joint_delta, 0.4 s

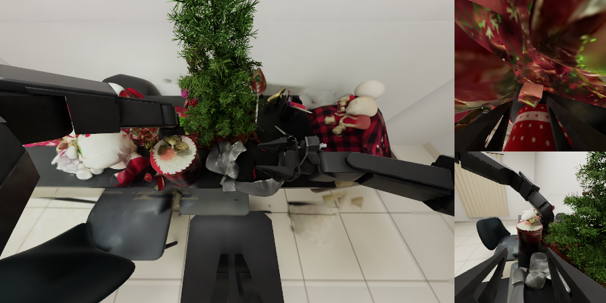R joints -37 59 78 -117 -44 17 -19, 385 -72 237, 18 98 0, 98 -18 0, 65. L joints 73 -33 -114 79 122 60 -43, 547 277 38, -12 19 -97, 25 -94 -22, 56. Torso joints 49. Base. Camera 220 22 559, 49 0 -87, 0 -100 0

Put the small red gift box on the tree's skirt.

R500500500500500500500502 L471500540494436507464501 B500500500
